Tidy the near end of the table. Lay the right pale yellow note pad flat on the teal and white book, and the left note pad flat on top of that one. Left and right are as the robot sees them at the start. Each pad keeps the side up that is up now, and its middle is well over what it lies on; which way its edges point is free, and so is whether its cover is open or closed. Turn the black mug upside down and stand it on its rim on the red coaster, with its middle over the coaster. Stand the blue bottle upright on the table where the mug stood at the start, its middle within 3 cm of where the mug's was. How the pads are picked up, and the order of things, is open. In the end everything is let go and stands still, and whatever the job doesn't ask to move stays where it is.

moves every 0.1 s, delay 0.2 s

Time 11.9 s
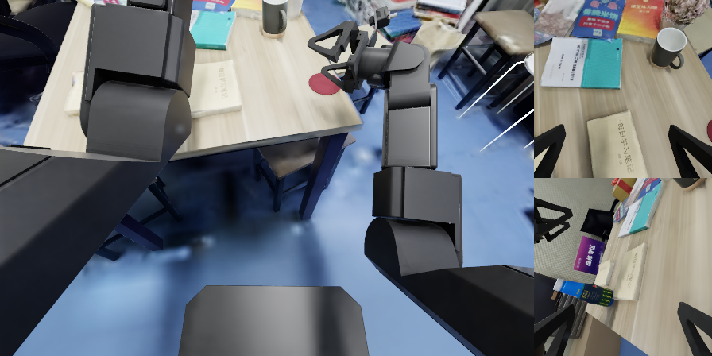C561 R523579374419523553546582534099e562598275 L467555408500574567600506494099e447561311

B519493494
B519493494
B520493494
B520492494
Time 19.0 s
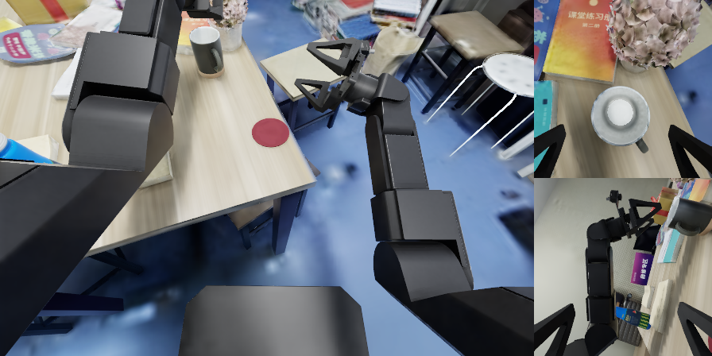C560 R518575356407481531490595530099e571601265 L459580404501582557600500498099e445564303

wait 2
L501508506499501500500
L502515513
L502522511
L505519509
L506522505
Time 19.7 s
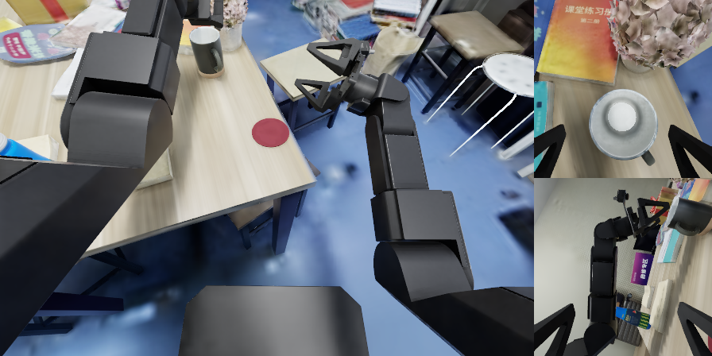C560 R518575356407481531490595530099e571601265 L458587407500583556600500499099e445563304

L506526501
L507523500
L508520499
L509515498
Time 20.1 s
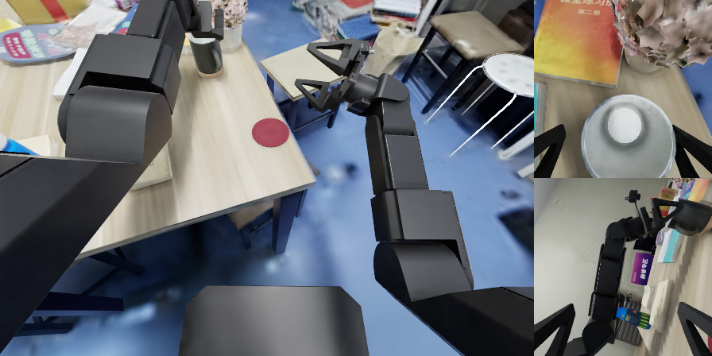C560 R518575356407481531490595530099e571601265 L457594409500582557600500500099e445562304

L509508498
L510503500
L510500500
L510500500
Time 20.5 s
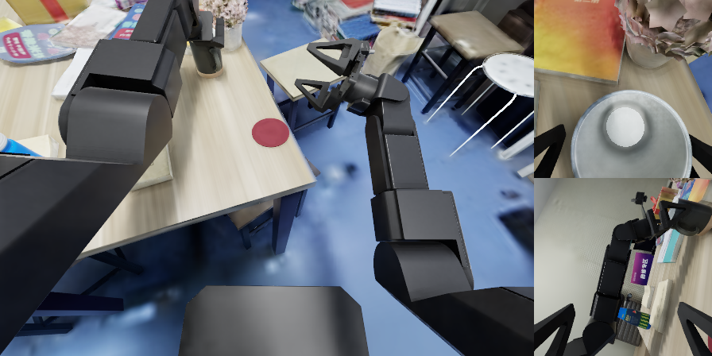C560 R518575356407481531490595530099e571601265 L457598409500583556600500500099e445562304

L510498501
L508498501
L504499501
hold
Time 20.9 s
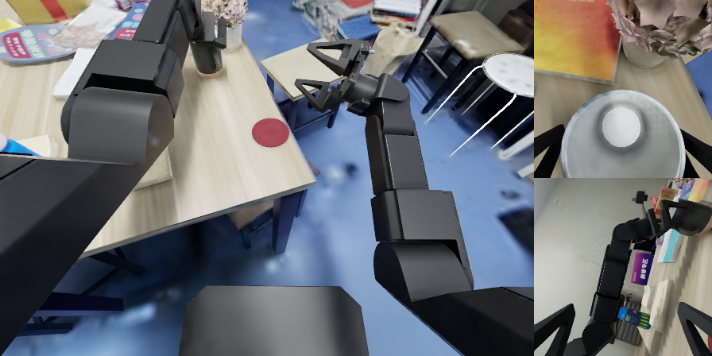C560 R518575356407481531490595530099e571601265 L459598409501583556600500499099e445562304

hold
hold
L500500500500501501463
L500500500500501501463
L500500500500500500478
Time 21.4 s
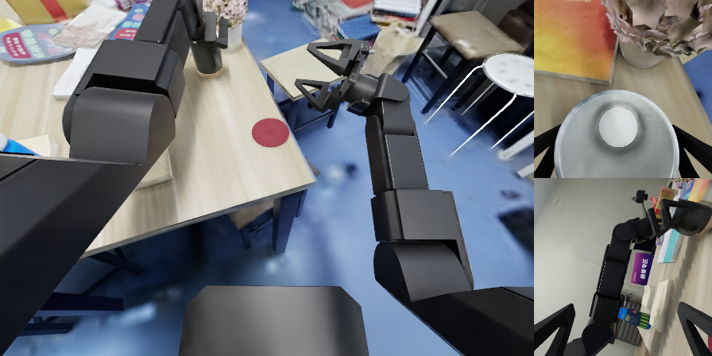C560 R518575356407481531490595530099e571601265 L459598409501583556600500498085e446562304

L499500500500500500485
L499500500500500500485
L499500500500500500485
L500483502502500500490
L500466505503500500490
R498501501500500501500 L501456504505501495490
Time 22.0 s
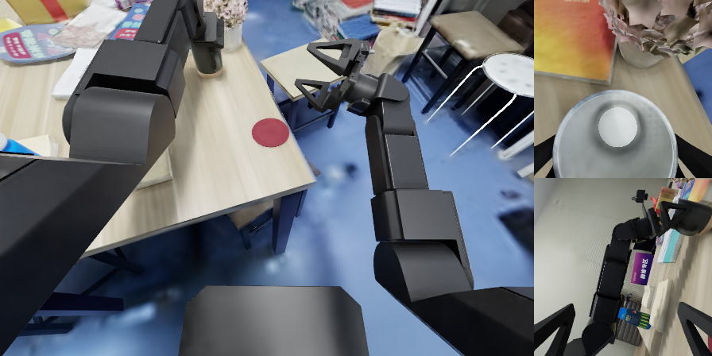C560 R518575356407481531490595530099e571601265 L459598408501584555600500498078e446562304

R496502502500500502500 L501449504506502490490
R494503503499500503500e502499503 L501450498508503481490
R492503503499499503500e502498504 L497458490507504475490
R491504502500498501500 L496468481506503474490
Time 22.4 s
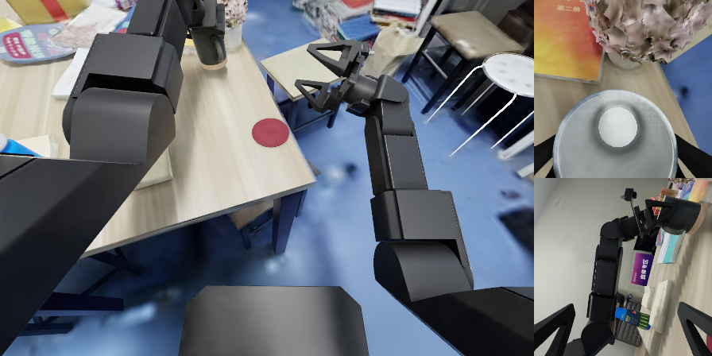C560 R518575357408478532487595529099e571601265 L464586407517582555598484492078e445565303

R495502505500500502500 L500478474504503474490
R493499505500500503500 L509481470505503473490
R492499504500500504500 L512479468506503473490
R489498504500500504500 L521479465506504472490
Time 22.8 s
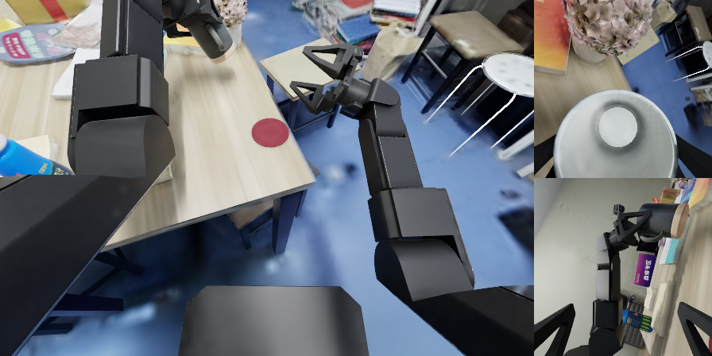C560 R516578358408477532486595529099e571601266 L466581396550568554585448487078e445575296

R489499504500499504500 L523480464506504473490e511532472
R491498505501499504500e497497507 L521483464505504473490e507530470
R491499506500500504500e498497507 L517489463505504478490
R490501504500499502500 L515488467504503476490
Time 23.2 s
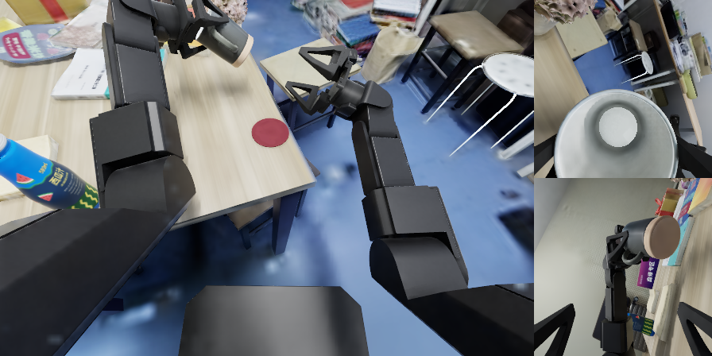C560 R514578359409472532481594529099e570600267 L477575381577539551556420478078e451588285

R492501503 L519486470504503476490e514521474
R493499503500500502500 L513485479504502482490e500514481
R492497502 L504492485503501493490
R492496501 L497492494503500497490
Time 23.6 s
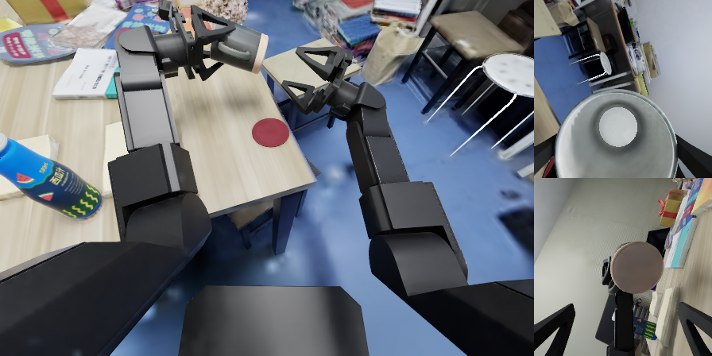C560 R513579361410471532480594529099e569600268 L485573370588510547525407474078e456596275

R494496500e500498504 L496491498503499499490e495501499
R495496500e501498503 L496491500e494500500
R495498499 L496493499
R500498502 L496494499
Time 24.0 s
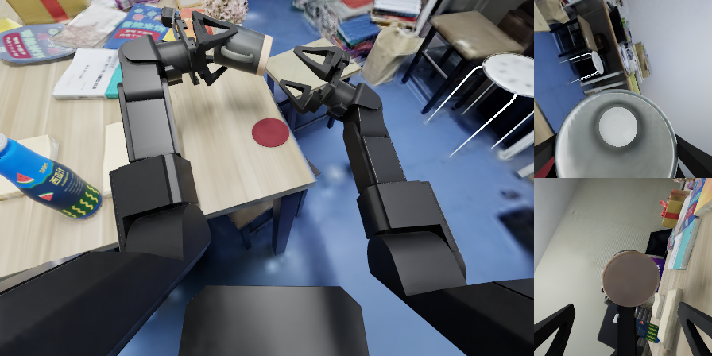C560 R510579360410469532478593528099e569600269 L485572368588507547521406474079e455597273

L496494499
L496496500
L497497500
hold
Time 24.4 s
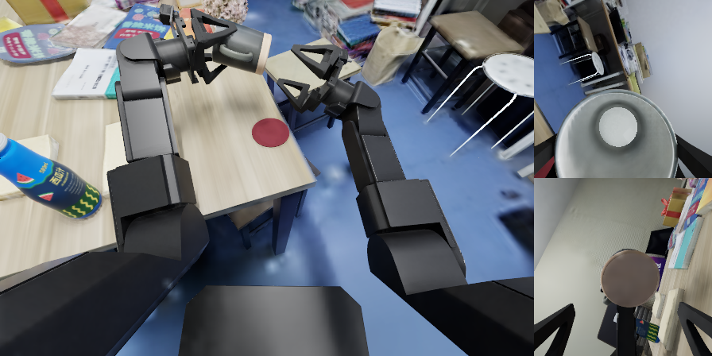C560 R510578361410469531478593529099e569599269 L485572368588507547522406473079e455597273

hold
hold
hold
hold
